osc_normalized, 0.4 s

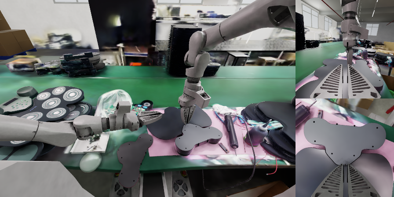R 229 -188 68, -9 -3 -100, -44 90 1, 10. L 203 -28 136, 34 -93 -13, -93 -35 10, 13. Base. Camera -234 26 558, 81 0 -59, 0 -100 1

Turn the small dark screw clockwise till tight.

[-0.004, -0.001, 0.000, 0.002, 0.004, 0.002, 0.79, -0.064, 0.260, 0.096, 0.006, 0.005, -0.004, 0.76, 0.000, 0.000, 0.000]
